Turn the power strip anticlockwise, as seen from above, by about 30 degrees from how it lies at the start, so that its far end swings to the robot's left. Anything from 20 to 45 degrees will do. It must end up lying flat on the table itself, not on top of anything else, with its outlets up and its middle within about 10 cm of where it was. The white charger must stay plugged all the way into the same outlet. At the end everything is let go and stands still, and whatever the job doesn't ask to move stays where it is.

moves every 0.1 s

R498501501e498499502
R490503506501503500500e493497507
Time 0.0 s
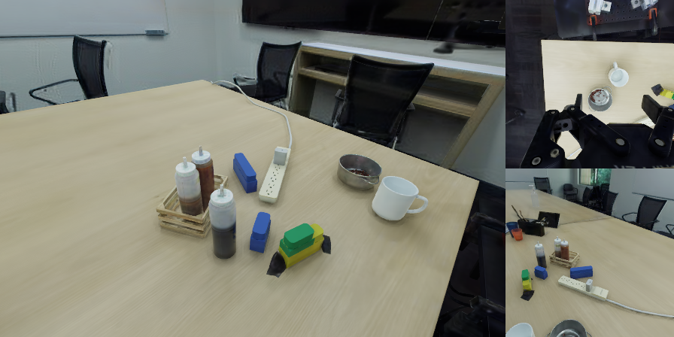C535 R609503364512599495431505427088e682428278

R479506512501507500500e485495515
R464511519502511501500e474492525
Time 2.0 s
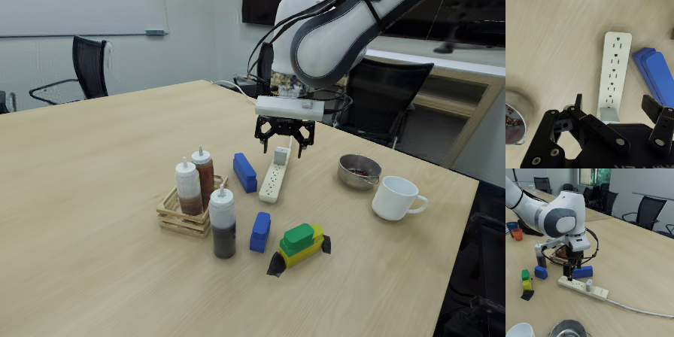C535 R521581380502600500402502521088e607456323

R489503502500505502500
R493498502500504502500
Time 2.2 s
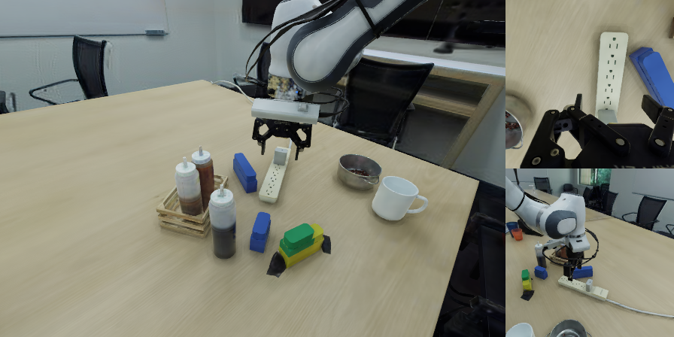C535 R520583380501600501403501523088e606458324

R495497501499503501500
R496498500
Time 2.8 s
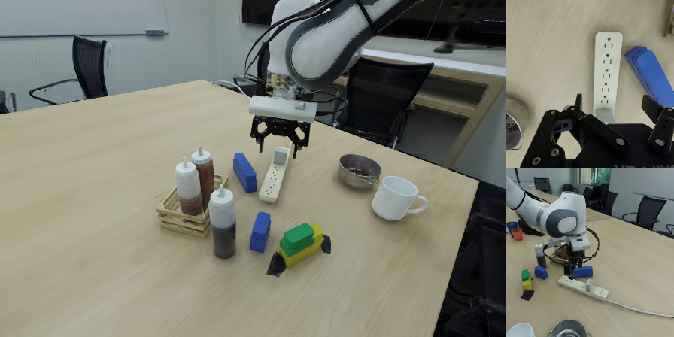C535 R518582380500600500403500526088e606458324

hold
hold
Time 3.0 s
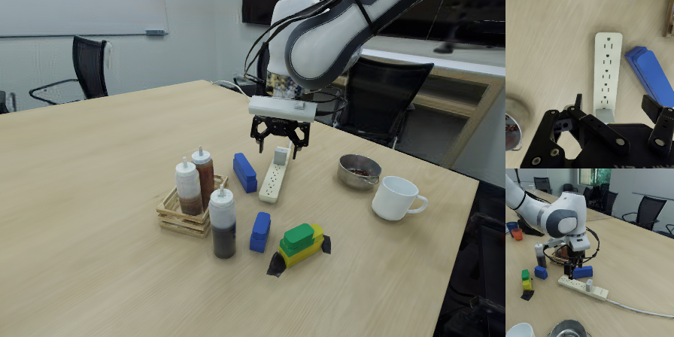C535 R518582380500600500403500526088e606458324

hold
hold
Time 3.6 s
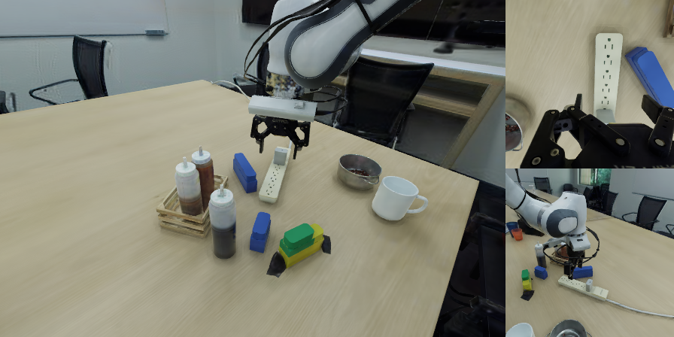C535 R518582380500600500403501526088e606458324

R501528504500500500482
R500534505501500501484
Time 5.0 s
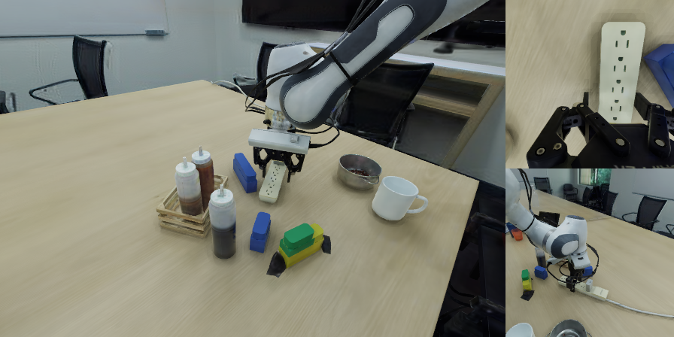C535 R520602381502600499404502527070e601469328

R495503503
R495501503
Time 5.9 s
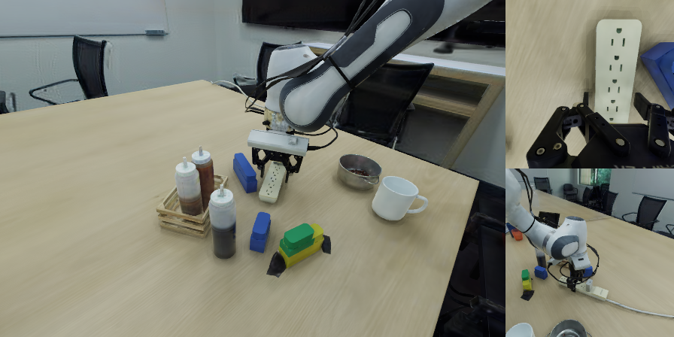C535 R518603382500600500404500527070e600470328

R501499499499499500460
R501499499499499500460
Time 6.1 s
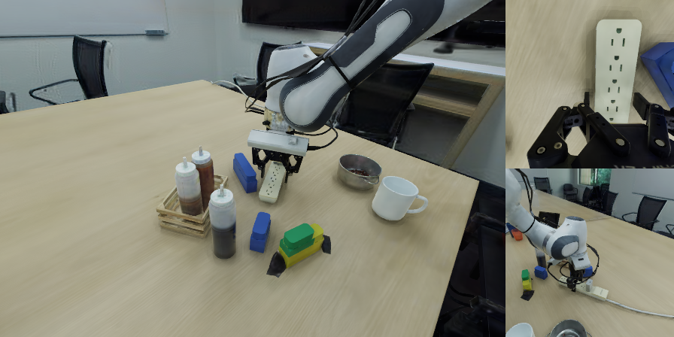C535 R518603382500600500404500527062e600470328

R501499499499499500460
R501499499500499499460
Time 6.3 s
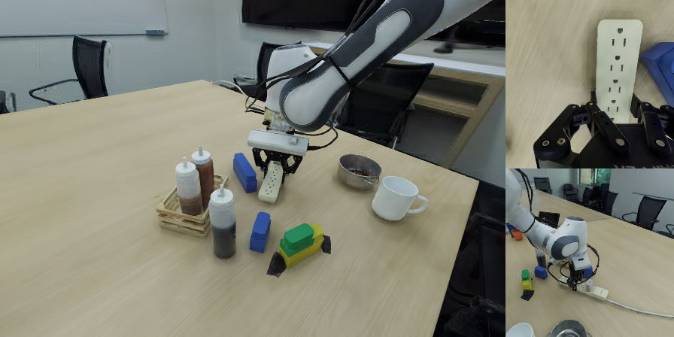C535 R518603382500600500404500527050e600470328

R501499499500499499460
R501498499500499499460
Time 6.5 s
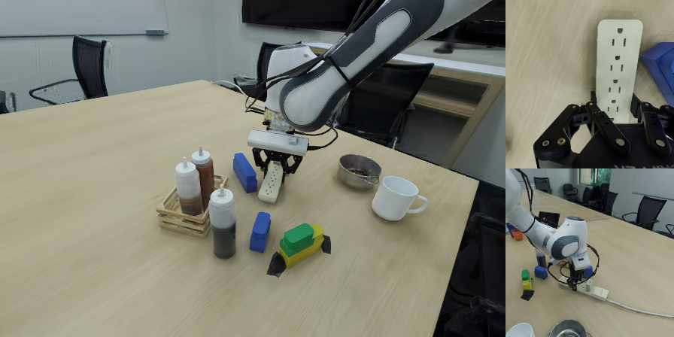C535 R518603382500600500404500527050e600470328

R502498499500494499460
R503498500500489499490
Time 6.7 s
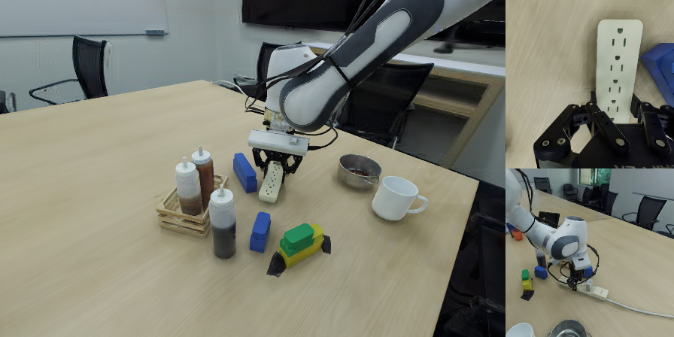C535 R518603382500600500403500525050e600470328

R505498500500482499490
R507498501500477499490
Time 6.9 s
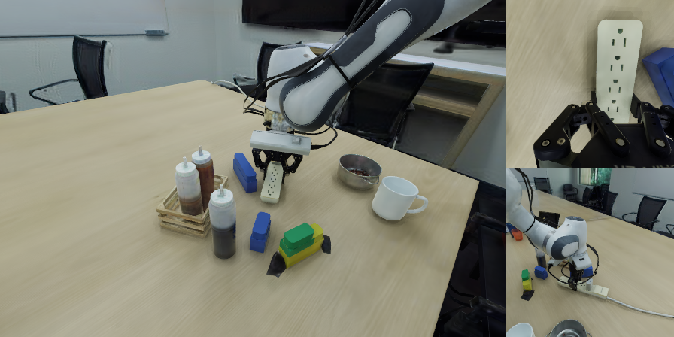C535 R518603381499600500402500519050e601470329

R509498502500474499490
R511498503501472499490
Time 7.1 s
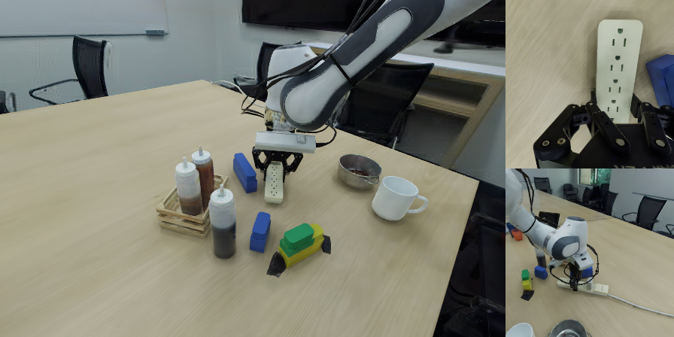C535 R518603381499600499400499504050e601470330

R512498503501472499490
R513498502502473499490
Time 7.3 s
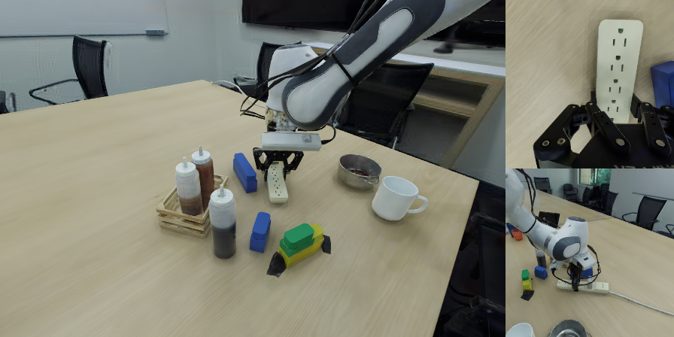C535 R519603382499600498400499491050e602469331

R512498502502477499490
R512498501502480499490
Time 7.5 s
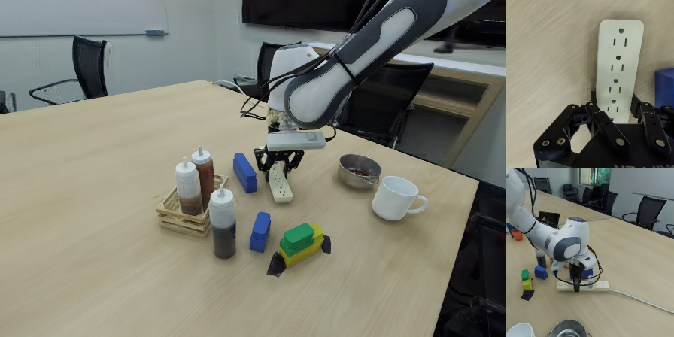C535 R520603382499600498402499480050e603469332

R510498501502486499490
R509498500502491499490
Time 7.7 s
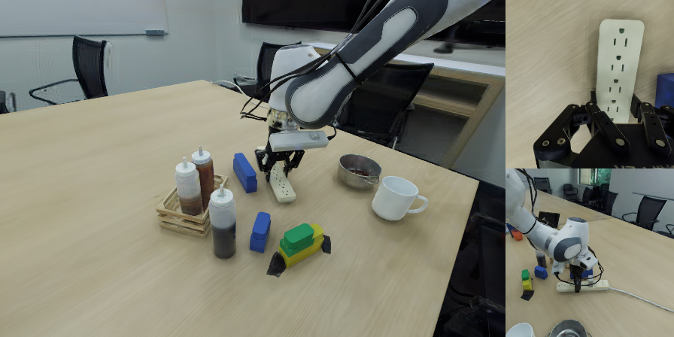C535 R520603382499600498403499475050e604469333

R508498500503495499490
R507498500503497499490
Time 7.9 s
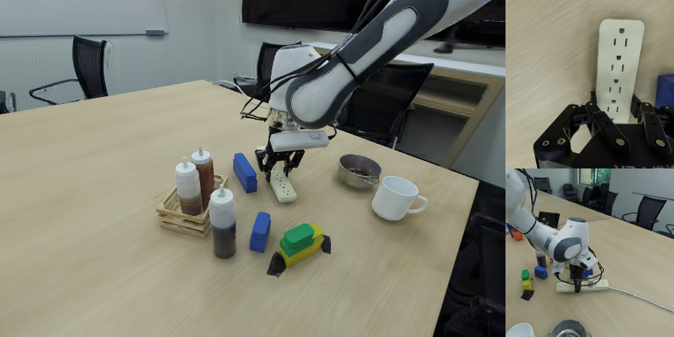C535 R520603382499600498404499473050e604469333

R507498500503497499490
R507498500502497499490
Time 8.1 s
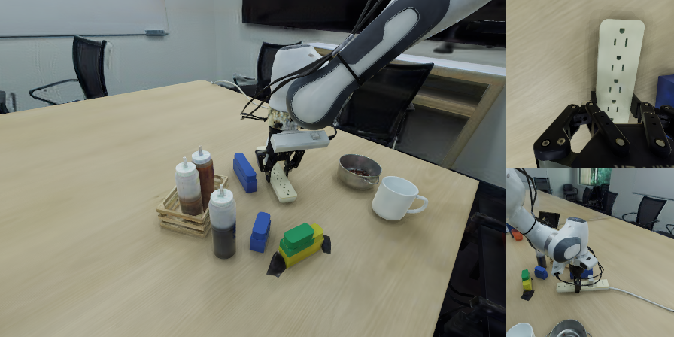C535 R520603382499600498404499472050e604469333

R507498500
R505498500
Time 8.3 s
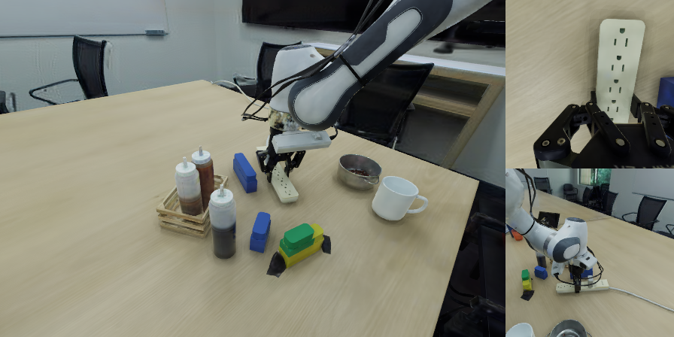C535 R521603382500600499404500471050e604468333

R504498501
R502498501
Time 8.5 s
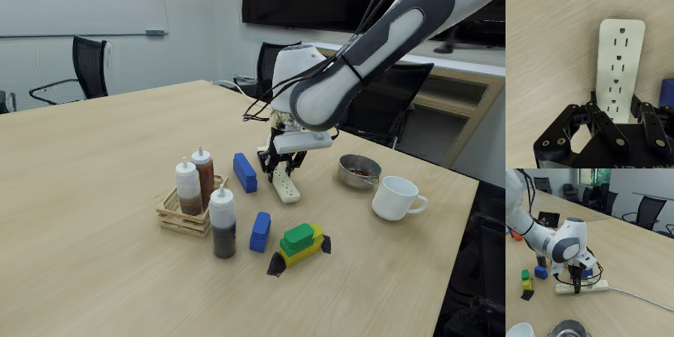C535 R522603382500600500405500470050e604468333

R500498501
R499498501
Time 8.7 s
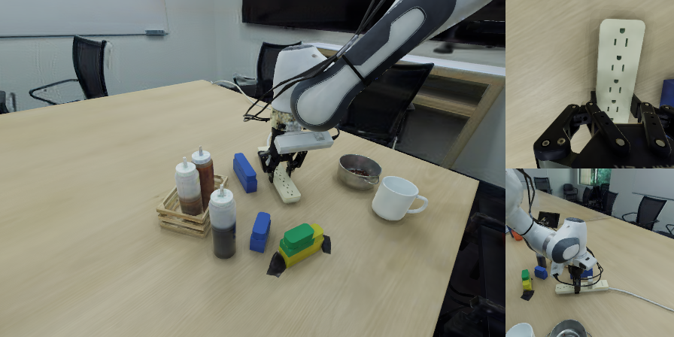C535 R522603382500600499405500470050e605468333

R498498501
R498498501
R498498501
R498498501
R498498501
R498498501
R498498501
R498498501
R498498501500501500520
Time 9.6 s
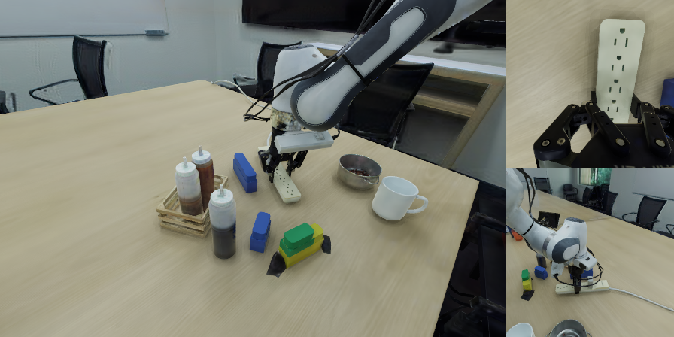C535 R522603382500600499405500470050e605467333

R498498501500501500520
R498498501500501500520
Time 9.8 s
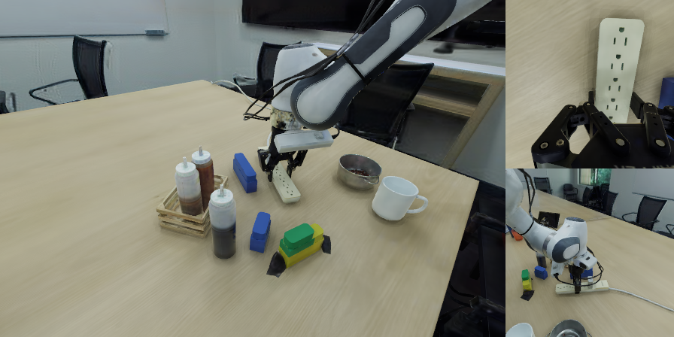C535 R522602383500600500405500470061e605467333

R499499500500501500514
R502492498
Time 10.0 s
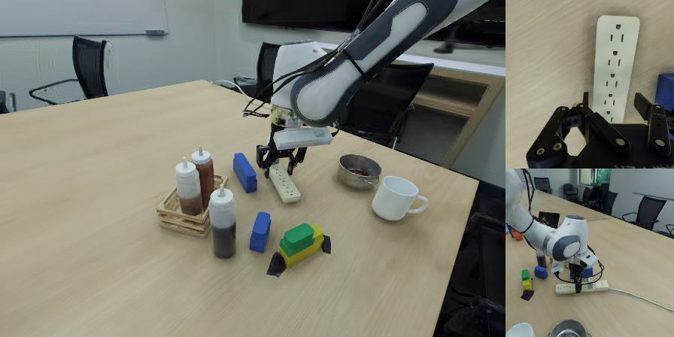C535 R521600383499600500405499470070e605467333

R503485497
R503469497
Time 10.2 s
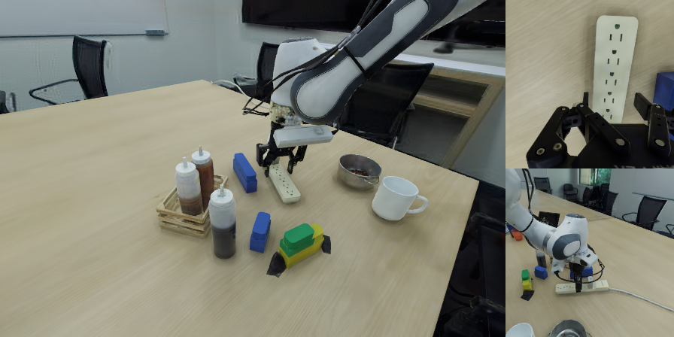C535 R521598383499600500404499470070e606465332

R503455496
R504447495
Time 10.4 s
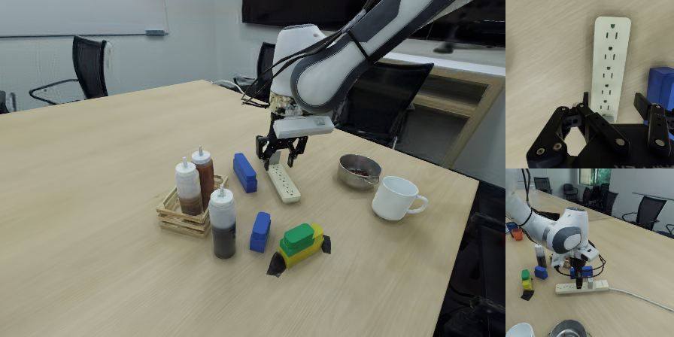C535 R520591384499600501405500470070e607462331

R505443494
R507449493
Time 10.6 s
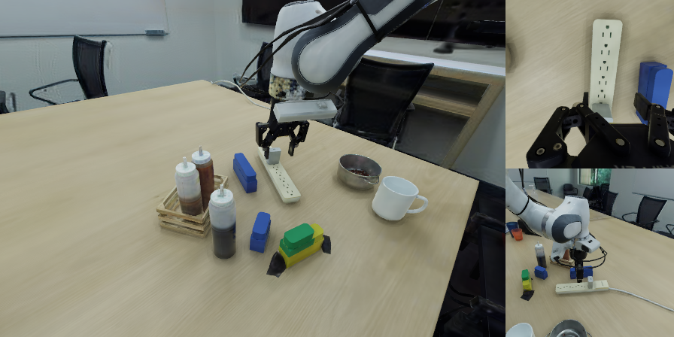C535 R520582384499600501405500470070e609458329

R508457492
R508475491
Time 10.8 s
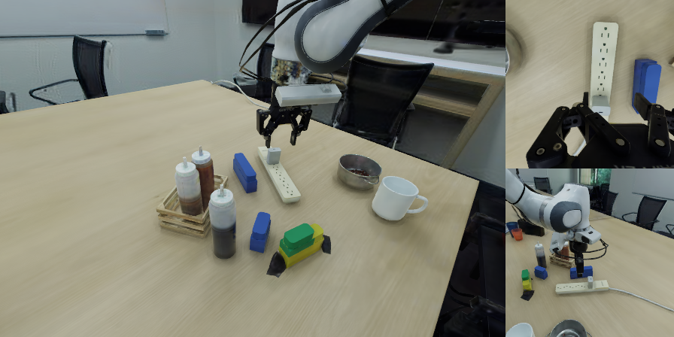C535 R520576385500600502405500470070e611455328

R507491491
R506502491
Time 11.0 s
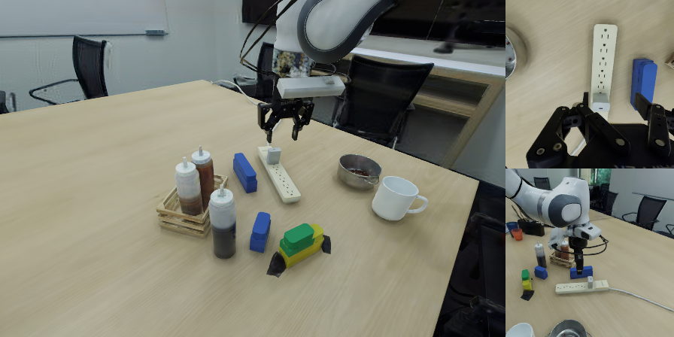C535 R521572384500600502404500470070e613453327

R505507492
R504507493
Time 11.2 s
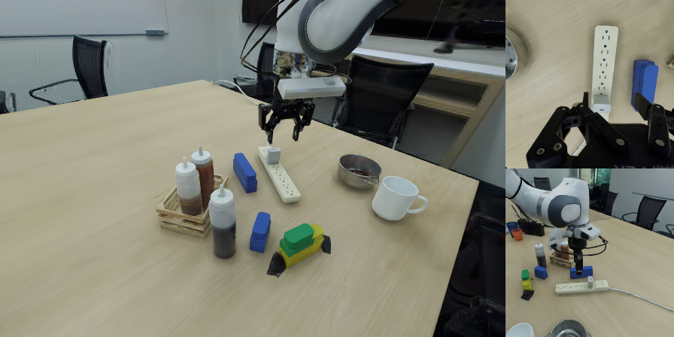C535 R521572384500600502405501470070e613453327

R503506494
R502504495
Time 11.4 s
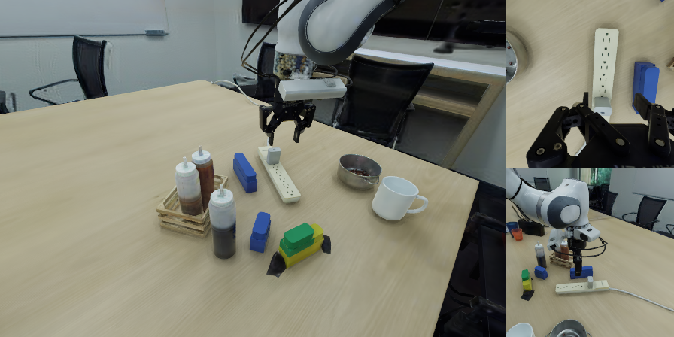C535 R522573383500600500404501471070e613453327

R500502497
hold
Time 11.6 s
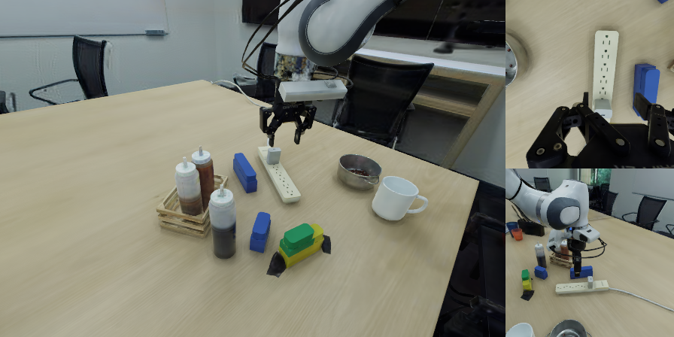C535 R522574382501600499404500471070e613453327

hold
hold
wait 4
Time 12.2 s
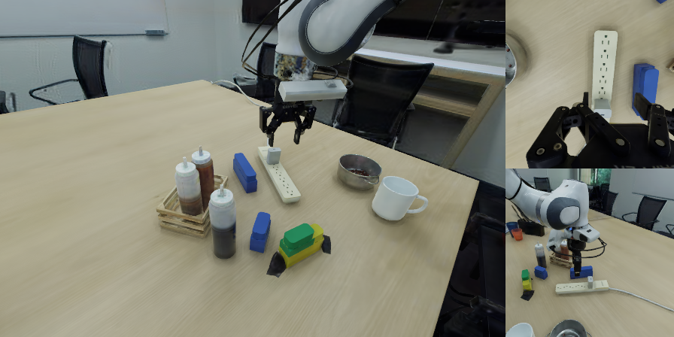C535 R522573382500600500404500472070e613453327

hold
hold
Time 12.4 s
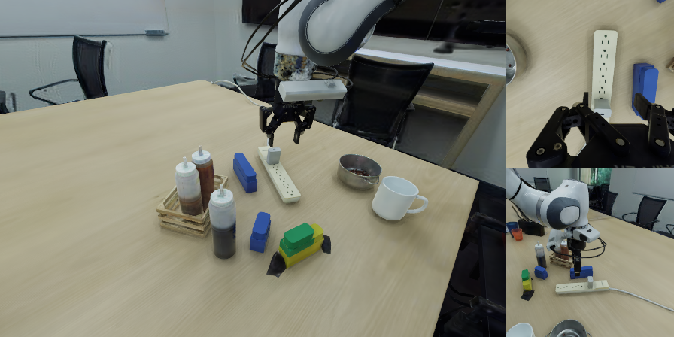C535 R522573382500600500404500472070e613453327

hold
hold
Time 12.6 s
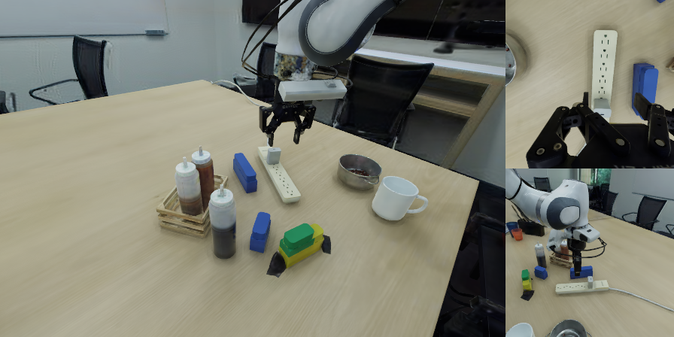C535 R522573382500600500404500472070e613453327

hold
hold
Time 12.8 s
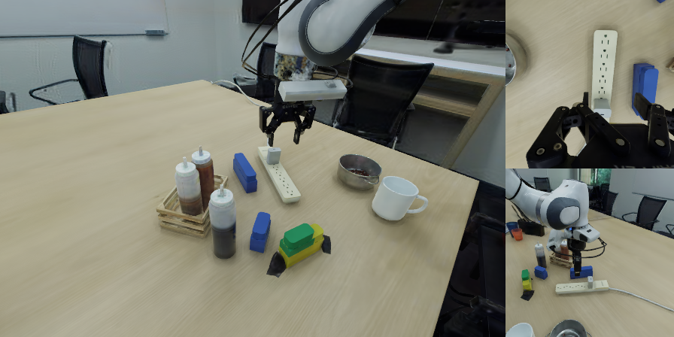C535 R522573382500600500404500472070e613453327

hold
hold
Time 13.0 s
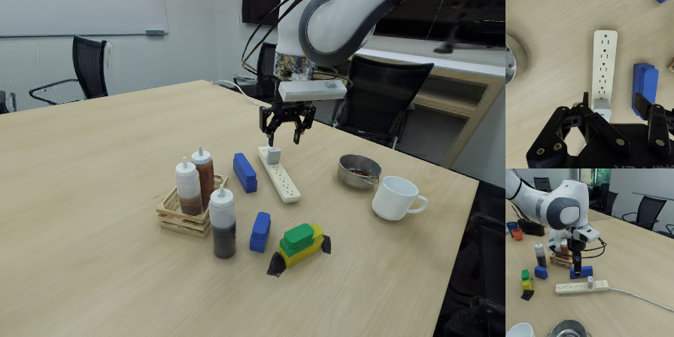C535 R522573382500600500404500471070e613453327

done
